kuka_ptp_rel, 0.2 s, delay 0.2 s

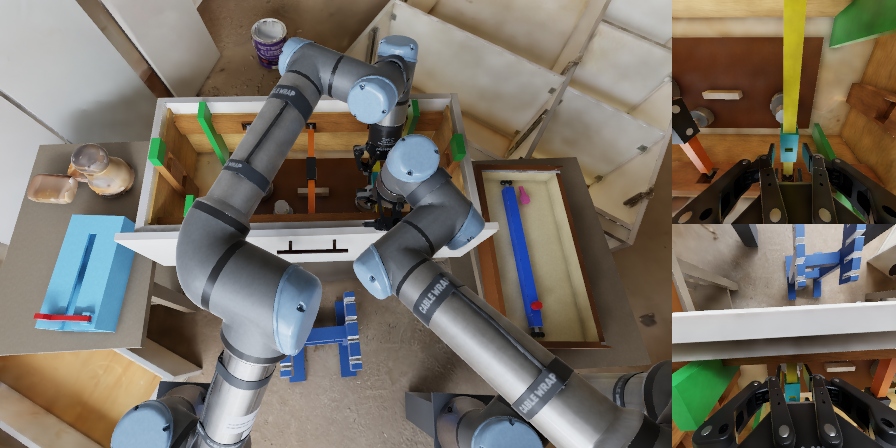R joints -48 -93 -107 -60 83 -143, 507 -107 716, 20 3 -98, -7 100 1, 38. L joints -114 -138 -37 -116 81 -27, 576 -102 718, -37 -1 -93, 7 -100 -2, 46. Camera 148 6 1476, 37 -1 -93, 4 -100 2

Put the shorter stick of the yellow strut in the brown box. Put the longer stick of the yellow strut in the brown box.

R: PTP_REL {A1 0.02, A2 0.05, A3 0.01, A4 -0.04, A5 0.04, A6 -0.20}
R: GRIP(0.2)
L: PTP_REL {A1 -0.07, A2 -0.04, A3 0.10, A4 -0.09, A5 0.05, A6 0.06}
L: GRIP(6.3)
